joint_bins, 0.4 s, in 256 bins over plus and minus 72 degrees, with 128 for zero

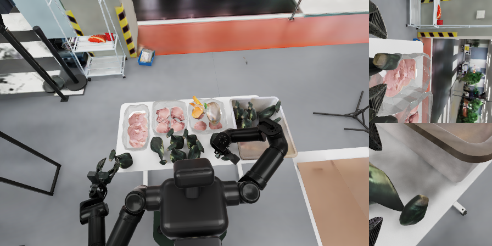R joints 76 -134 -49 -119 53 -45 67, 364 -274 84, 30 -34 -89, -60 66 -46, 95. L joints 63 28 43 -119 50 -4 -25, 306 484 185, 96 -13 -26, -11 -99 8, 71. Camera -132 31 1374, 49 -2 -87, -5 -100 -1

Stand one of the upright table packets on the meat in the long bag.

128 128 128 128 128 128 128 255 122 133 125 130 128 131 133 84
